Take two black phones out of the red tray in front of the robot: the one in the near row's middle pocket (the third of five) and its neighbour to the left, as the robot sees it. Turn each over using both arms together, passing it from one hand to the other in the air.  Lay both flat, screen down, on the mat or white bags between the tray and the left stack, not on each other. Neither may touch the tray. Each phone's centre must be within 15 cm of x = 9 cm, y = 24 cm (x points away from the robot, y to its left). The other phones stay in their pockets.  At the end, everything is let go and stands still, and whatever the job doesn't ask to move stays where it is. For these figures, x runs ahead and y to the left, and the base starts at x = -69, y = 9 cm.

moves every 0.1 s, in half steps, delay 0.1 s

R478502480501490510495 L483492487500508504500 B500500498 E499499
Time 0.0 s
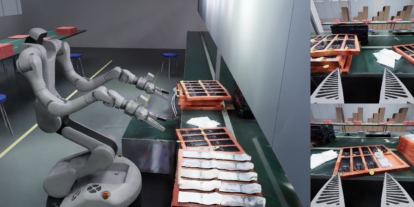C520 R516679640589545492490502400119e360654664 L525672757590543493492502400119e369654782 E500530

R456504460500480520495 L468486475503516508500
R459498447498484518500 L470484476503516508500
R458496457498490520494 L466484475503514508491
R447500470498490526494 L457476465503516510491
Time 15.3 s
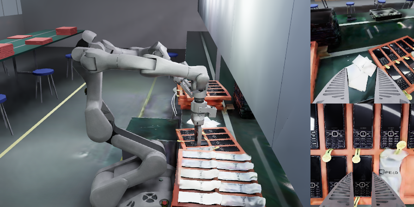C520 R558700625502600500506500400051e491593604 L564654709563575479468500405081e462594795 E500530

R494504498
R494504498
R494502498
R496502498
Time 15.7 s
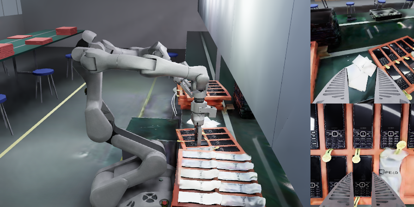C520 R558700625502600500506500400051e491593604 L564654709563575479468500405081e462594795 E500530

R496502498e504502510
R494504498
R494504498
R496502498
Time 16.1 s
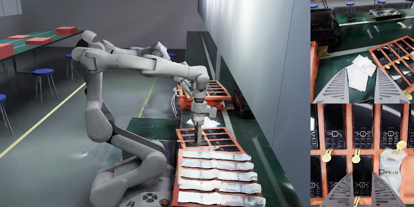C520 R558700625502600500506500400051e491593604 L564654709563575479468500405081e462594795 E500530

R496502498
R496502498
R500486500 L498502502486500505500
R506470500 L496502504469500511500
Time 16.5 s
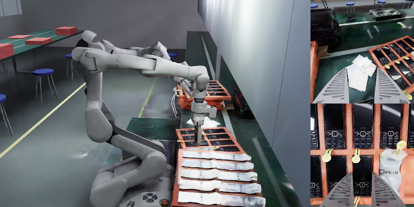C520 R558700624501600500506500400051e491593604 L563653708563574477467498405081e461594796 E500530

R508450506516502499500e499476488 L493512514465496514500
R508438510532506498500 L489518514465496514500e455492530
R506432508538508496500 L488516507465496512500e457494526
R503432514538510496500e475470437 L490510508467496512500
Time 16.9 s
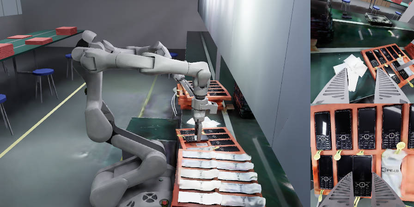C520 R558691628502599514504514401051e490590600 L562652708557571459469473409081e453593801 E500530

R503434526538510496500 L488512501465496514500
R508434534538510494500 L490512498465496514500
R510440545538510494500 L490514498465496512500
R506448544538510494500 L490512496465498512500
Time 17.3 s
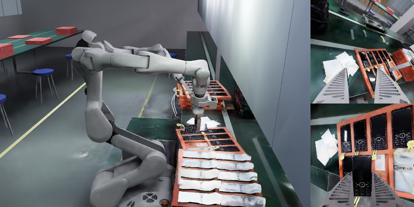C520 R558680636505591541499541409051e485587589 L561652707553563443473449418081e447594804 E500530

R505452556540508494500 L492512496465498514500
R501458558540510496500 L494508494465496514500
R501466558540510498500e472512467 L494508492465496512500
R503466560540510496500e473516471 L492510492465498512500e492536498
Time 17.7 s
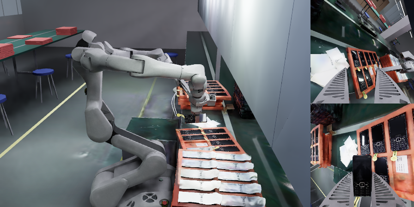C520 R559671648510579561497561421051e480589582 L560652705549553431478430432081e445596805 E500530

R505464562538508494500 L492510494463498512500e494540494
R505466566540508496500 L487516485463498516500
R501476564540510498500 L489516487465498514500
R501476566540510498500 L491510488465498512500
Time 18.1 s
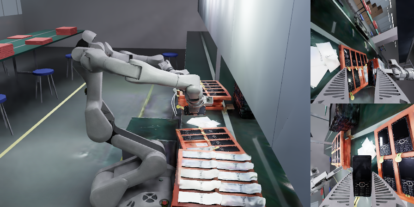C520 R559663664517556581495583444051e474594576 L559651704547535419485413454081e444603804 E500530

R501480564540508496500 L491512488463500514500
R501480566540508496500 L491510486463500514500
R499488560540508498500 L493508486463498514500
R499488556540508498500 L491508486465498514500
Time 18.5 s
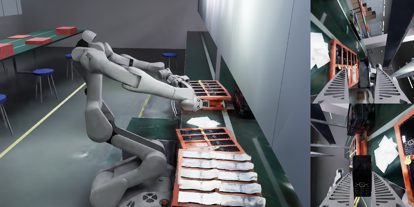C520 R559657678523530593495595470051e471603575 L559651702546517413493403477081e445609801 E500530

R500490550540508498500 L491510486465500514500
R500492544538508498500 L493506486465500512500
R501500526522506499500 L494506490478500509500
R502504510508502498500 L491508482492500504500
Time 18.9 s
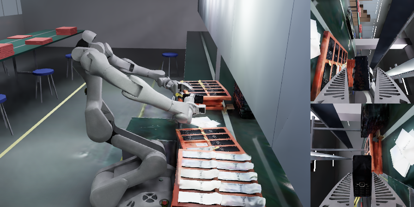C520 R559655688528505596496600496051e470612578 L558652700545500411500400500081e447616797 E500530

R506496500e498512504 L489504475
R504496498 L489504473
R498506498 L491504480
R498506498 L495504486
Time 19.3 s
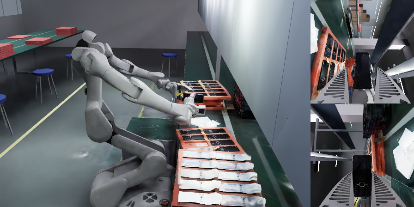C520 R559654689529502596497600499051e469615579 L557652696545499411501400502081e447618797 E500530

L495504488
L495502488
L493502486e492514498
L495504486e492514496
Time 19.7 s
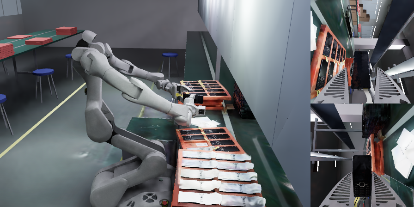C520 R559655689528503596497600498051e469615579 L556652694546499411501400502081e446619796 E500530

L491510486
L492510492
L496508496
L496506498
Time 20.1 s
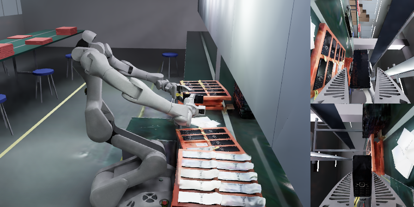C520 R559654689528503596497600498051e469615579 L555651692545498411501400502081e446620796 E500530

L496506498
L498504498
hold
hold
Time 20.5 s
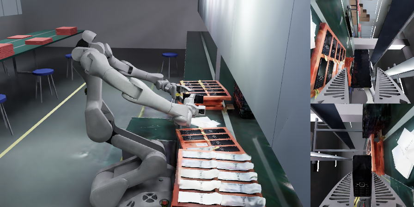C520 R559654689528502596497600498051e469615579 L555652692545499411501400502081e446620796 E500530

hold
L500502500500500500494
L500502500500500500494
L500500500500500500488
L500500500500500500488
L500500500500500500488
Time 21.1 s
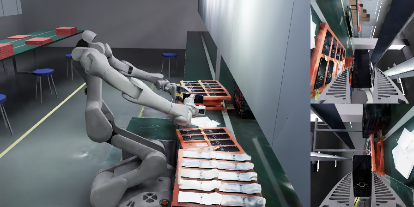C520 R559654689528502596497600498051e469615579 L555652692545499411501400502067e446620796 E500530

L500500500500500500488
L500500500500500500488
L500500500500500500488
L500500500500500500488
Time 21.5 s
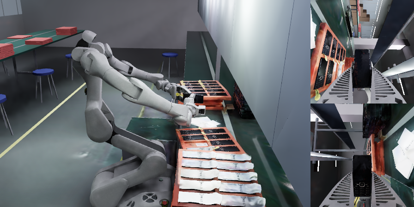C520 R559654689528502596497600499051e469615579 L555652692545499411502400502053e446620796 E500530

L500500500500500500494
L500500500500500500494
R500500500500500502515 L500500500500500500494
R500500500500500502515 L500500500500500500504
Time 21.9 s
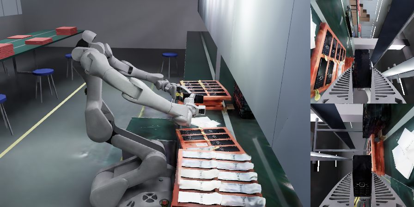C520 R559654689528502596497600499051e469615579 L555652692545499411502400502053e446620796 E500530

R500500500500500500511
R502496498
hold
hold
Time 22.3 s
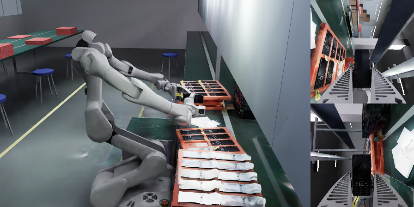C520 R559655689528503596497600498063e469614579 L555652692545499411502400502053e445620797 E500530

hold
R497500488486498501500 L503502516516498499500
R493502478474496503500 L507504530532494496500
R494496466468494502500 L512498547538492492500
R492496460468494502500 L510506551540494494500
R490498455468494502500 L509514557540494494500
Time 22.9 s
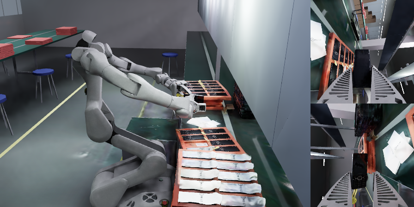C520 R558657684525521595495598480063e469608575 L557655698548517414499402480053e442613801 E500530

R488502453468494502500 L513510561538494494500
R490504453468494502500 L513520563540494494500
R490506453466494502500 L513522563540494492500
R490510455466492502500 L511524559540494492500
